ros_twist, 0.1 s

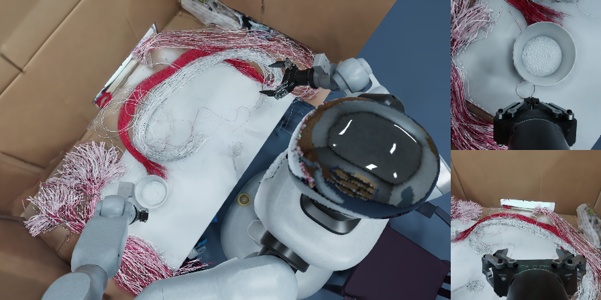R 303 -317 232, 80 24 -56, 27 -96 -2, 101. L 400 301 36, -1 -1 -100, -85 -53 1, 3. Camera 108 173 1230, 15 -20 -97, -82 -57 -1

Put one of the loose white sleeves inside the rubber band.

right_twist: {linear: {x: 0.000, y: 0.000, z: 0.000}, angular: {x: 0.00, y: 0.00, z: 0.00}}
right_gripper: {position: 0.101}
left_twist: {linear: {x: 0.053, y: -0.005, z: -0.053}, angular: {x: 0.04, y: -0.07, z: -0.18}}
left_gripper: {position: 0.001}
